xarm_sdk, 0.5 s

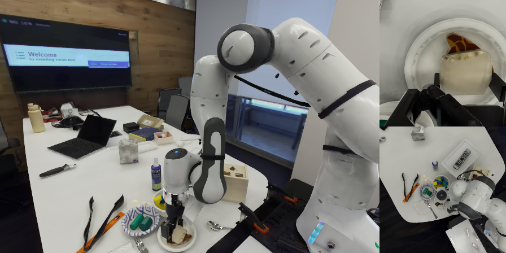R 392 243 22, 1 0 -100, -32 95 0, 70. Camera -34 567 641, 71 -63 -33, -66 -75 3
arm.set_servo_cartesian([392.1, 243.4, 22.3, -179.7, 0.4, -161.3])
arm.set_gripper_position(676)

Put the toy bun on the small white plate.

arm.set_servo_cartesian([391.0, 242.0, 23.2, -180.0, -0.2, -161.4])
arm.set_gripper_position(800)
